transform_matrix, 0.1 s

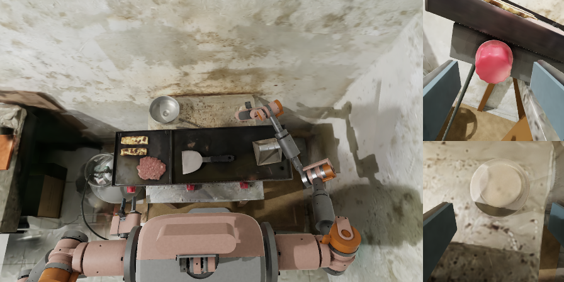R 647 -222 96, 47 9 -88, 17 -99 -1, 66. L 220 373 50, 98 0 -17, 6 -94 33, 52. Camera 53 -39 1324, 34 0 -94, -3 -100 -1
right matrix: 0.867 0.165 0.470 0.647 0.141 -0.986 0.086 -0.222 0.478 -0.008 -0.879 0.096; gripper: 0.066
left matrix: 0.164 0.059 0.985 0.220 0.338 -0.941 0.000 0.373 0.927 0.332 -0.175 0.050; gripper: 0.052

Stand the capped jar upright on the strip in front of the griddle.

right matrix: 0.868 0.168 0.467 0.658 0.145 -0.986 0.083 -0.219 0.474 -0.005 -0.881 0.071; gripper: 0.064
left matrix: 0.164 0.060 0.985 0.220 0.338 -0.941 0.001 0.373 0.927 0.332 -0.175 0.050; gripper: 0.053
